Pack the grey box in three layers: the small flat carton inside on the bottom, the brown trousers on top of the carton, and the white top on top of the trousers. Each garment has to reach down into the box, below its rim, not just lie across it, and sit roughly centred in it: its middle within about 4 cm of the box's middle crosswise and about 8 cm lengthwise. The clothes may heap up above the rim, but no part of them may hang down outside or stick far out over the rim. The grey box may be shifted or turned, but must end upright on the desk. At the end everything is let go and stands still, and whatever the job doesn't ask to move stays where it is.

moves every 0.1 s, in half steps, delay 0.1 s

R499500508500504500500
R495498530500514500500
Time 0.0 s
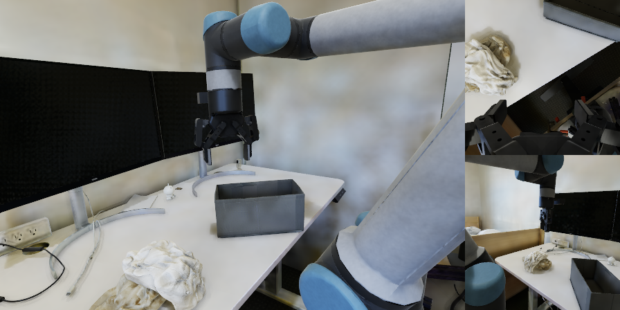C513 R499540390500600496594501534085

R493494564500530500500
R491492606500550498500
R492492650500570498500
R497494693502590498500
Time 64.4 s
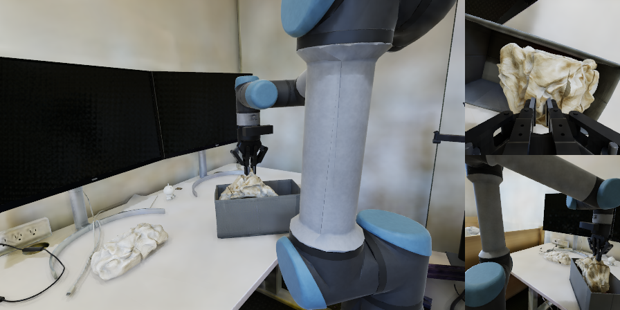C513 R514567453500600500407500463011

R500554498
R500552498
R500550498
R500540496
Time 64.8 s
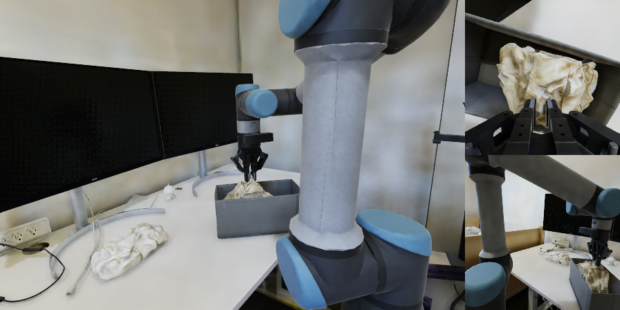C513 R514572453500600500407500463011

R500538496
R500534496
R500534496
R500532496
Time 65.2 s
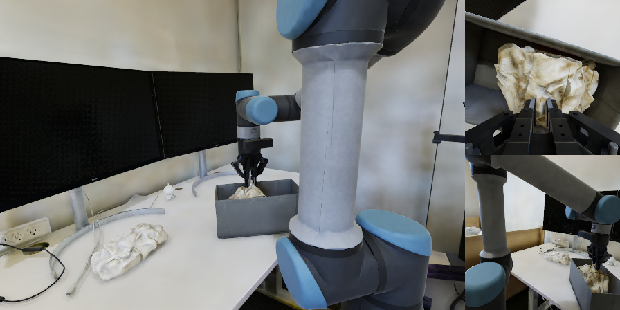C513 R514577453500600500407500463011

R500530496
R500528498
R500526498
R500524498
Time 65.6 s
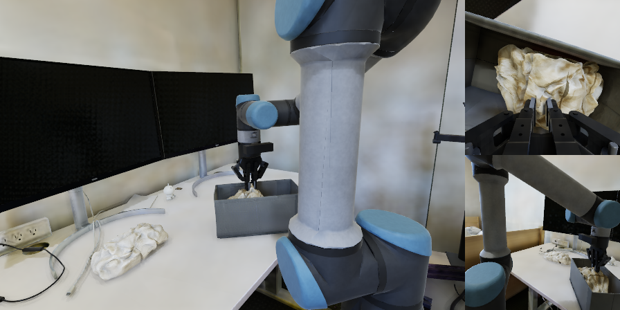C513 R514580453500600500407500463011

R500522496
R500520496
R500518496
R500518496
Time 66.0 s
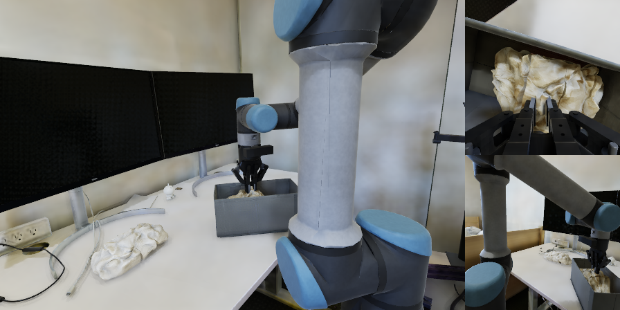C513 R514582453500600500407500463011

R500516496
R500516496
R500514496
R500514496
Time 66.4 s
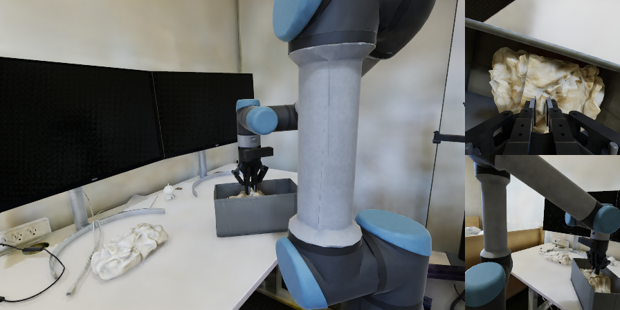C513 R514583453500600500407500463011

R500514496
R500514496
R500514496
R500512496500500500540
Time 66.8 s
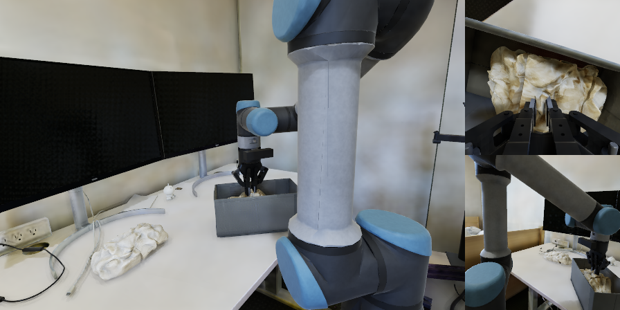C513 R514584453500600500407500463011

R500508496500500500540
R500506496500500500540
R500504496500500500540
R500502496500500500540
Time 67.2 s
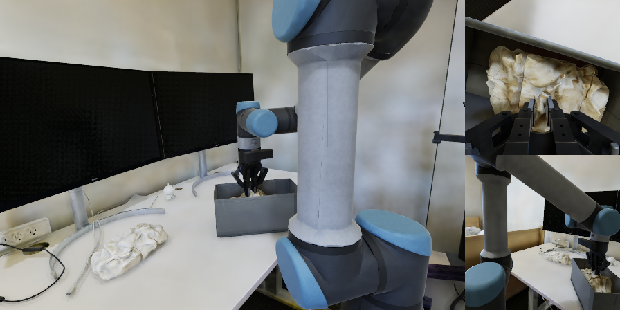C513 R514585453500600500407500463021

R500500496500500500540
R500498496500500500536
R500496498500500500529
R500496498500500500528
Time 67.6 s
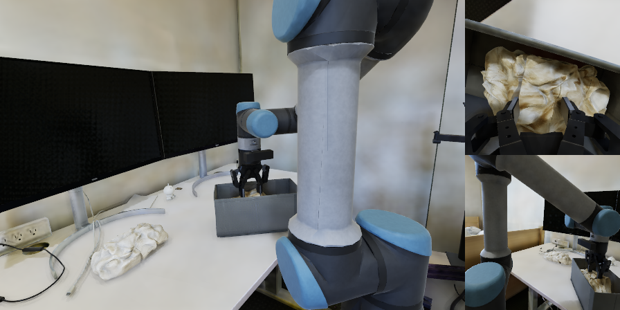C513 R514585453500600500407500463056

R500496500500500500520
R500496500500500500506
R500496500
R500496500
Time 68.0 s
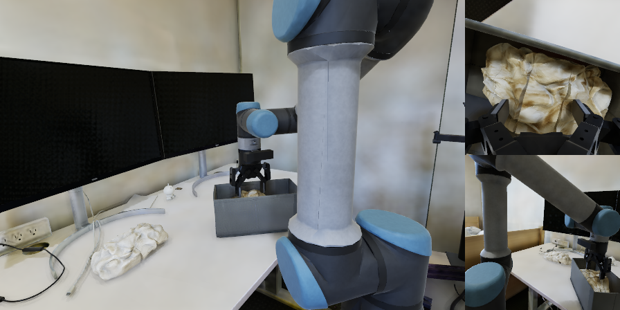C513 R514585452500600500407500463080

hold
hold
hold
hold
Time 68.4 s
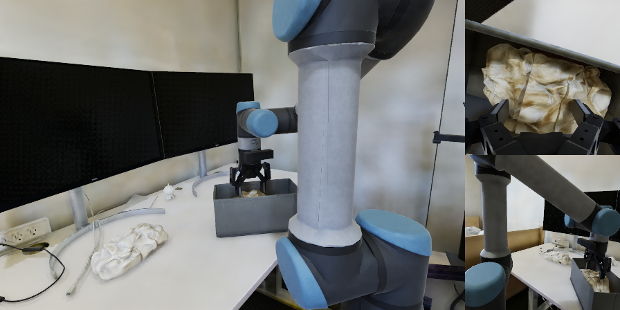C513 R514585452500600500407500463080

hold
hold
hold
R500476504
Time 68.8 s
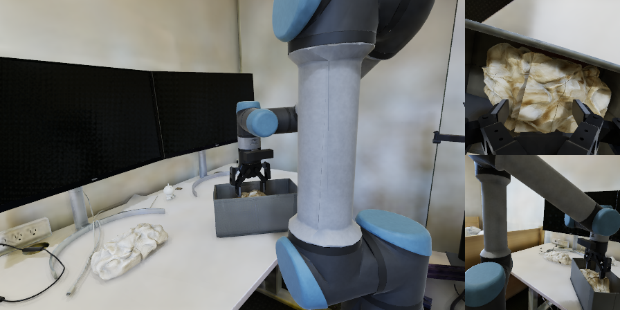C513 R514585452500600500407500463080

R499420506
R500366502
R500350498
R500378496
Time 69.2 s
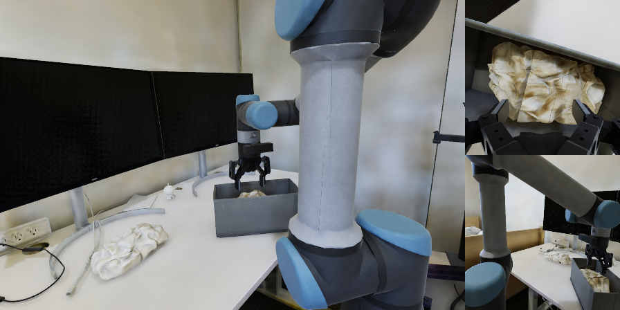C513 R514577453500600500407500463080

R501418494
R500456496
R500478498
R500490498
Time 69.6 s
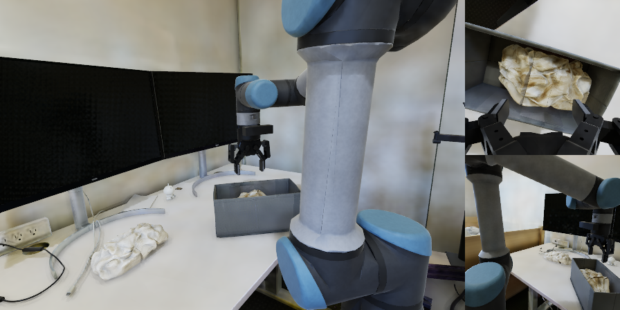C513 R514565453500600500407500463080

R500496498
hold
hold
hold
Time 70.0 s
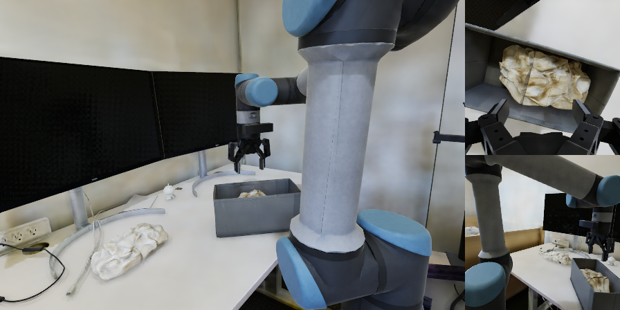C513 R514564452500600500407500463080

hold
R488504501500496500500
R452506501500488500500
R396512499500474500500
R328520491500458500500
R262532472500444498500
R298528472500452498500
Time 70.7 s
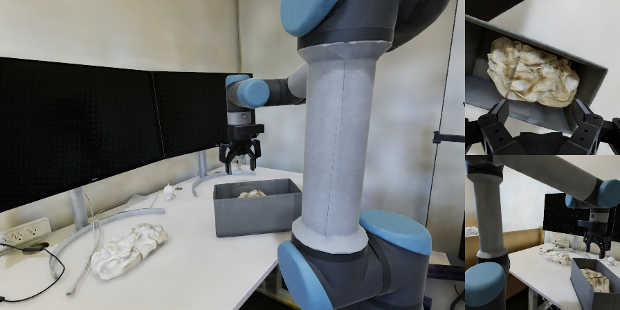C513 R503565452500600500411500455080

R258540446500444498500
R230552412500438500500
R279544424500450500500
R253556389500444500500
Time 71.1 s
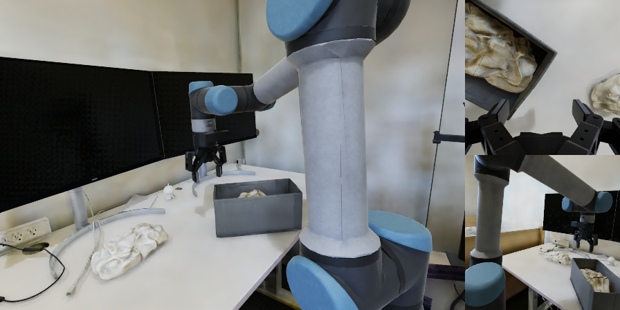C513 R475569446500600500424500436080

R318544412500458500500
R300554382500454500500
R298560361500452500500
R340550384500462500500
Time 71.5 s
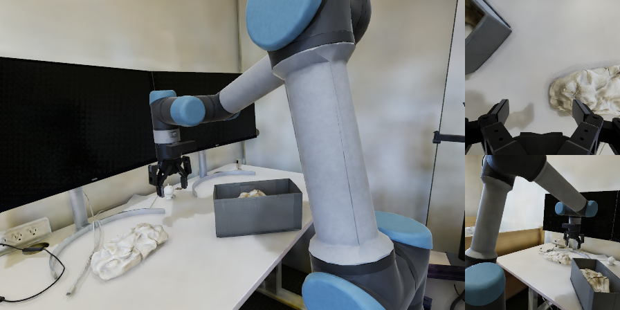C513 R449575434500600500438500421080

R350550381500464500500
R386542403500472500500
R421532431500480500500
R450522456500488500500
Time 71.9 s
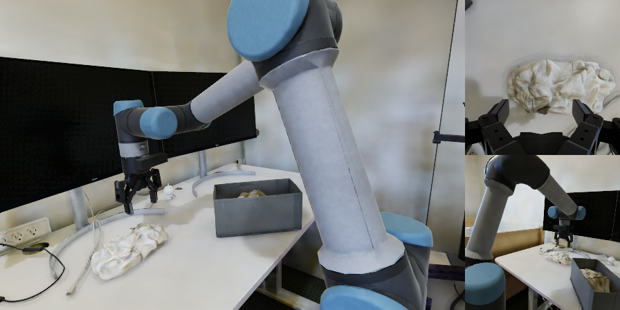C513 R431580420500600500451500413080

R472514477500492500500
R487510489
R492508495
R496506500
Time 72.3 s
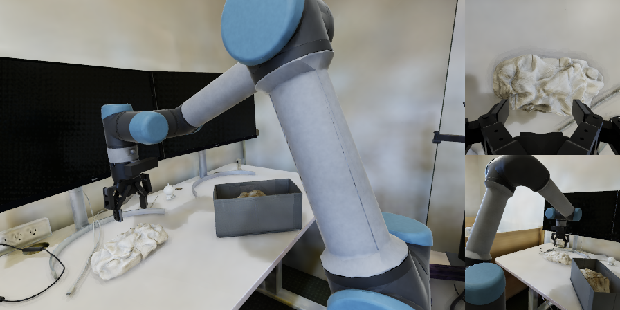C513 R426581416500600500454500411080

R498506500
hold
hold
hold
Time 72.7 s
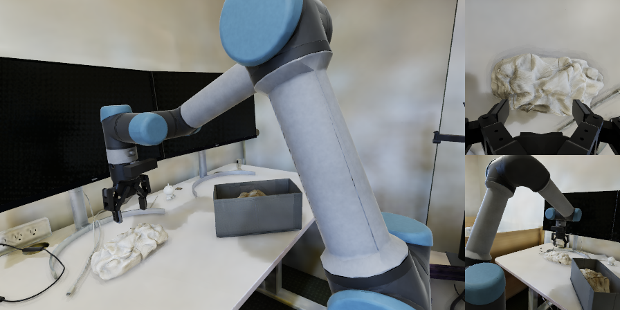C513 R426582416500600500455500411080

hold
hold
R500510498500504500470
R498520496500504498470
R498528496500506498470
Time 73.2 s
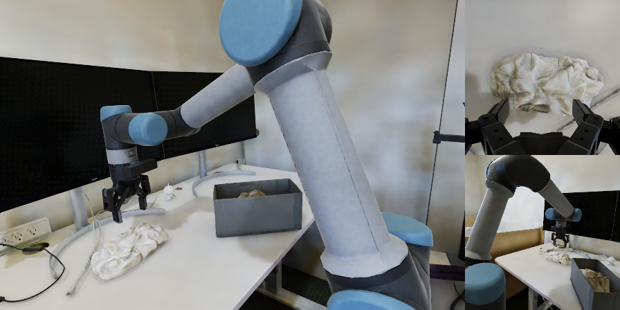C513 R426582416500600500455500411080

R498526496
R499528494498506500477
R499528494498506500492
R499528494
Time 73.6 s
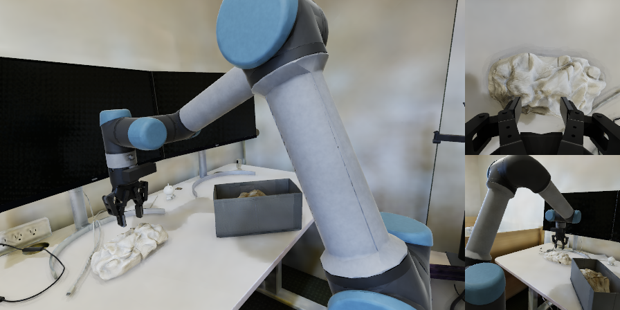C513 R425585415500600500453500412050

R499530494500506500500
R501526494
R501526494
R503524494
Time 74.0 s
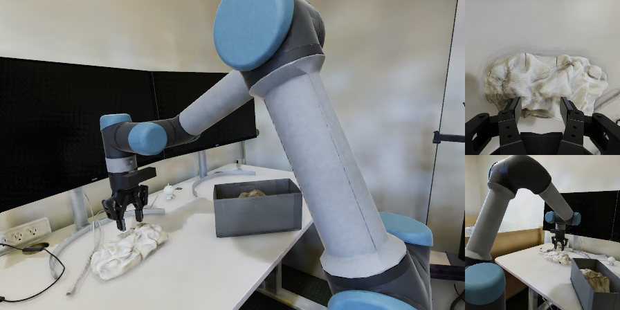C513 R425588415500600500451500413050

R502522496
R502520496
R502520498
R502518498
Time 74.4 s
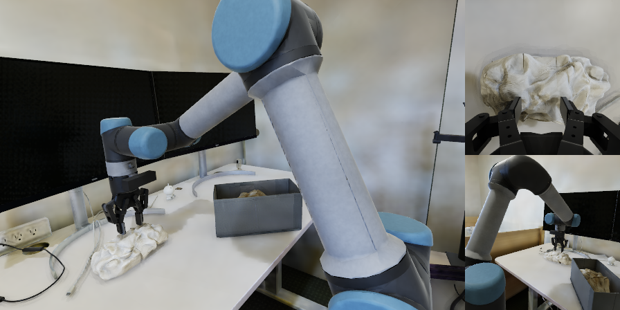C513 R425591415499600500451500413050

R504516498
R504516498
R504514498
R504514498
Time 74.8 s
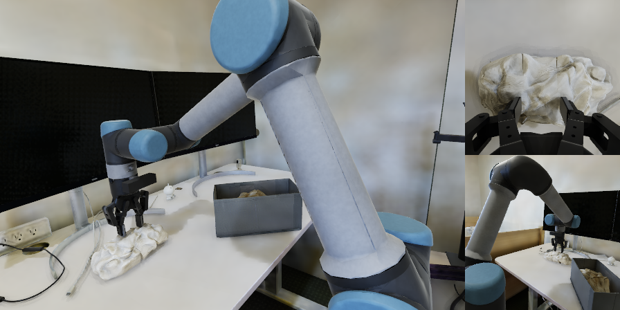C513 R424592415499600500451500413050

R504512498
R504512498
R504512498
R502512498
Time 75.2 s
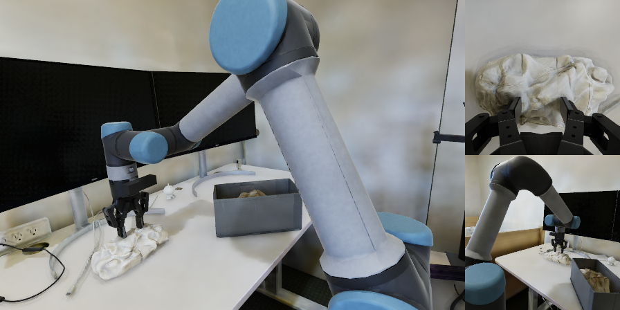C513 R425593414499600500451500413050

R502512498
R502512498
R504512498
R504510498500500498460
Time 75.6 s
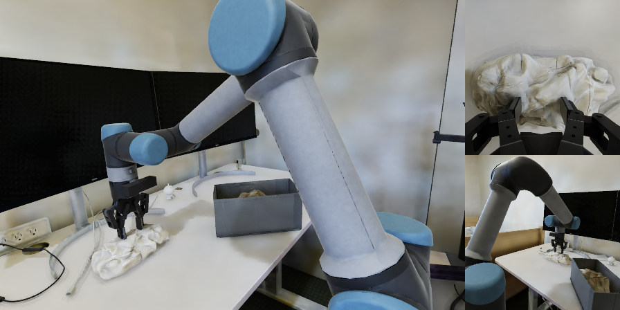C513 R424594414499600500451500413050

R504508498500500498460
R504506498500500498460
R504504498
R504502498500500498460
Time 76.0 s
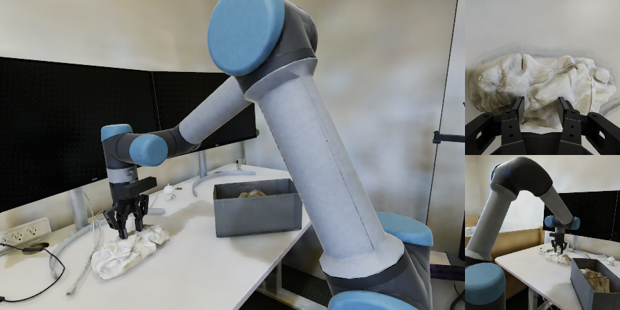C513 R425595414500600500451500413035

R504502498500500498472
R502502498498500498479
R502500498498500500479
R502500498498500500479
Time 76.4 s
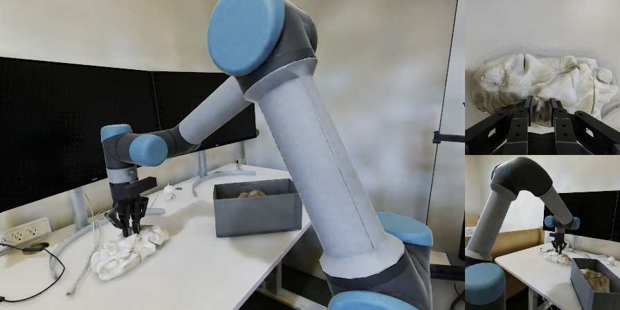C513 R425595414500600501451501413021

hold
hold
hold
hold
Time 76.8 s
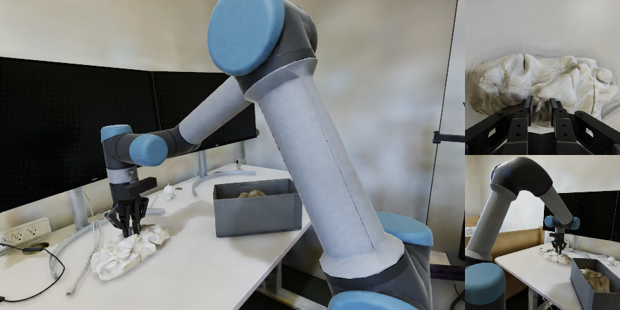C513 R425595414500600500451500413021

hold
hold
hold
hold
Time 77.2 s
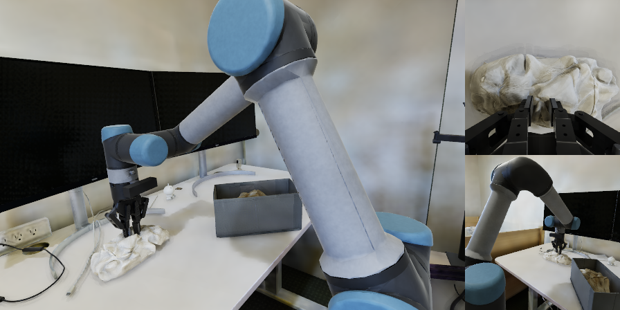C513 R425595414500600500451500413020

R505474509502504500490
R523414529502512500490
R555330550502522500490
R592246564502532500490
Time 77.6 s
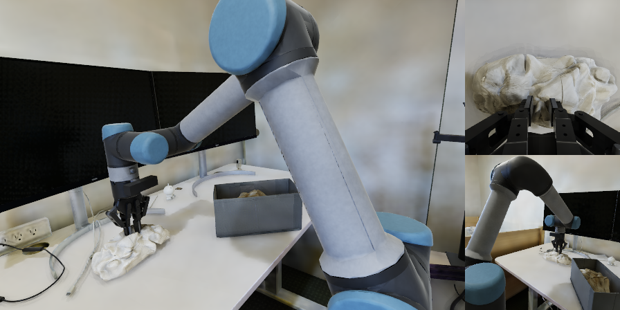C513 R426592415501600499449500414020

R581276553502528500490
R606246546502532500490
R581312529502524500490
R594306520502524500490
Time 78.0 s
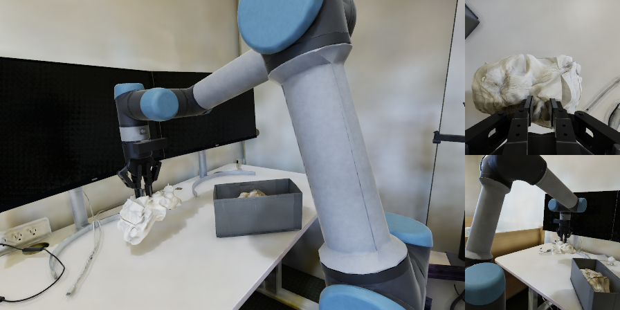C513 R436566422501600500439500420021

R585334511502520502490
R566376507502516502490
R544416503502510502490
R524450501500506502490
